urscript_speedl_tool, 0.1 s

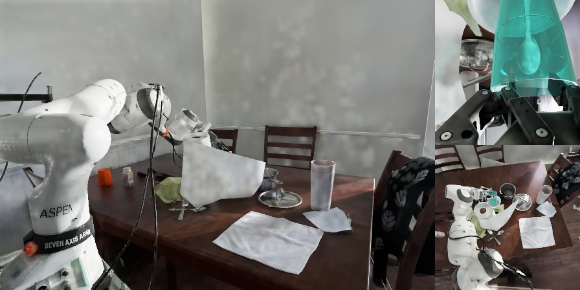R 53 317 1242, 73 65 -21, 28 0 96, 40. Camera 478, -1 20 98, 100 3 0

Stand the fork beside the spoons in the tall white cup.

speedl(in_tool([-0.004, 0.003, 0.000, 0.00, 0.00, 0.00]), a=5)
rq_move(120)
